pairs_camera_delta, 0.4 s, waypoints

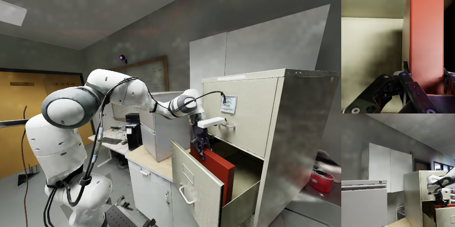R 181 214 549, 21 97 -12, -90 14 -42, 41. Camera 730, -5 -97 -23

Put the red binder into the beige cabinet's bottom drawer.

position x=+0 y=-1 z=-1 rotation rx=+0.0 ry=+0.3 rz=-0.2 grip=-40
